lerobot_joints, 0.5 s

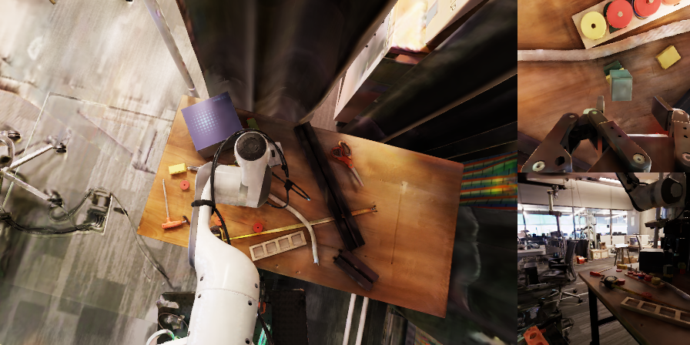R joints 1 28 -7 -96 4 126 26, 682 -58 113, 2 1 -100, 56 83 2, 56. Camera 519 -77 989, 17 0 -99, 1 -100 0
{"j1.pos": 0.8, "j2.pos": 28.5, "j3.pos": -6.7, "j4.pos": -95.6, "j5.pos": 3.9, "j6.pos": 126.1, "j7.pos": 25.9, "grip.pos": 68}

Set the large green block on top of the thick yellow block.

{"j1.pos": 1.0, "j2.pos": 26.2, "j3.pos": -7.0, "j4.pos": -92.7, "j5.pos": 3.2, "j6.pos": 119.7, "j7.pos": 26.3, "grip.pos": 68}
